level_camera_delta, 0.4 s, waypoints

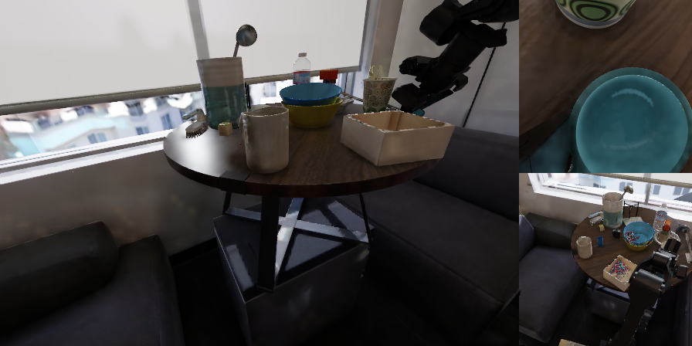R 395 139 569, -8 85 53, 90 -16 41, 55. Camera 175, -3 47 88, 100 6 0

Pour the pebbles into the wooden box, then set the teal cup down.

R500501499500500500531
